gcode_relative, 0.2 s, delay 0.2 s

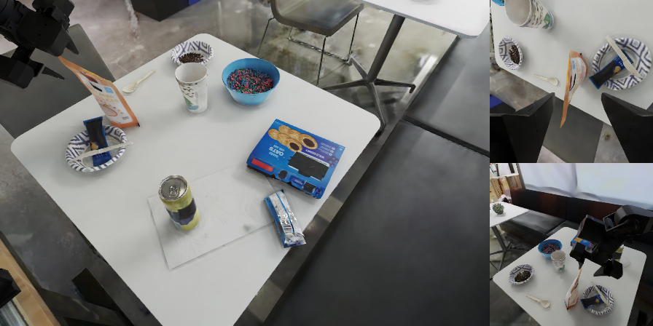R 368 186 238, 36 10 -93, -88 -28 -37, 58. Camera 234 -407 566, 44 37 -82, 64 -77 0

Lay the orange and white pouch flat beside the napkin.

G91 G1 X0.1 Y0.6 Z0.4 A0.0 B0.0 C0.0 S58.2
